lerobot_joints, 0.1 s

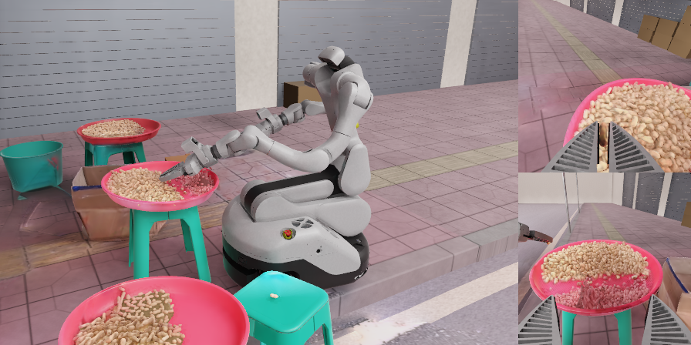R joints -143 3 8 -167 4 -24 8, 359 -247 622, 93 3 -35, 4 -100 1, 119. L joints 46 7 19 -97 -33 55 11, 743 -1 581, 80 -38 -47, -34 -93 17, 12. Camera 956 1752 1231, -32 -88 -34, -94 34 0
{"right_j1.pos": -143.2, "right_j2.pos": 3.4, "right_j3.pos": 8.0, "right_j4.pos": -166.6, "right_j5.pos": 3.7, "right_j6.pos": -24.0, "right_j7.pos": 7.6, "right_grip.pos": 99, "left_j1.pos": 45.6, "left_j2.pos": 7.2, "left_j3.pos": 18.9, "left_j4.pos": -97.4, "left_j5.pos": -32.6, "left_j6.pos": 54.9, "left_j7.pos": 11.0, "left_grip.pos": 10}

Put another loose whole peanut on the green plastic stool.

{"right_j1.pos": -143.2, "right_j2.pos": 3.4, "right_j3.pos": 8.0, "right_j4.pos": -166.6, "right_j5.pos": 3.7, "right_j6.pos": -24.0, "right_j7.pos": 7.6, "right_grip.pos": 99, "left_j1.pos": 53.3, "left_j2.pos": 4.9, "left_j3.pos": 6.8, "left_j4.pos": -99.3, "left_j5.pos": -26.0, "left_j6.pos": 51.7, "left_j7.pos": 7.6, "left_grip.pos": 9}
